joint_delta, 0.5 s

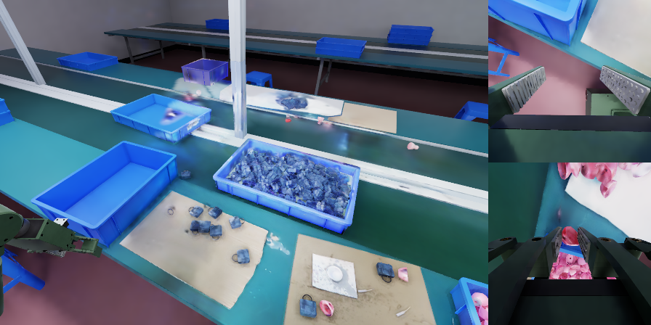R joints 129 -28 104 64 48 -128 -118, 244 -831 112, 1 17 -99, -100 2 -1, 27. L joints -110 -85 109 -140 -5 139 -24, 454 441 104, 33 2 -94, 1 -100 -1, 85. Torso joints 74. Base. Camera 109 2 679, 79 1 -61, 1 -100 0

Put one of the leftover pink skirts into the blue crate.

R488498436593593497502496 B500500500
